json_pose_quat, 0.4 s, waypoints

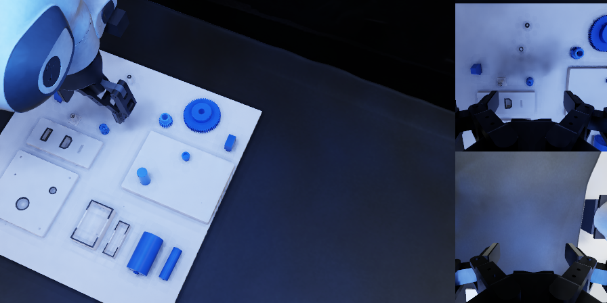R 322 -254 298, -3 0 -100, -100 0 3, 85. L 479 300 94, 0 0 -100, -7 -100 0, 85. Camera 196 -13 787, 37 13 -92, 33 -94 0
{"right": {"position": [0.322, -0.254, 0.298], "rotation": [0.011, 0.707, -0.707, -0.011], "gripper": 0.085}, "left": {"position": [0.479, 0.300, 0.094], "rotation": [0.001, 0.999, -0.036, 0.000], "gripper": 0.085}}

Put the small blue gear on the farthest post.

{"left": {"position": [0.479, 0.300, 0.092], "rotation": [0.001, 0.999, -0.037, 0.000], "gripper": 0.045}}
